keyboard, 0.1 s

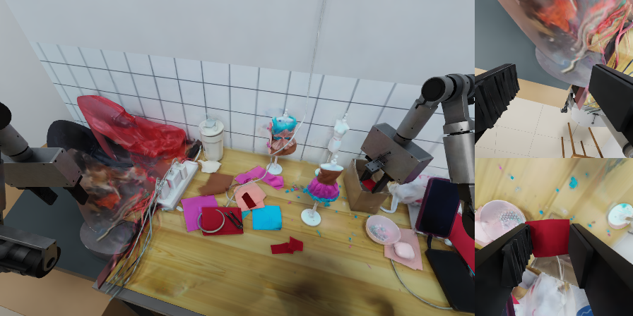R 397 505 431, -3 100 1, -33 -2 94, 36. L -438 479 354, 0 100 8, 100 0 1, 72. Base. Camera 648, 0 69 73, 100 -1 0

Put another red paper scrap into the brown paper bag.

R> d11 r1 w15 e8 x3
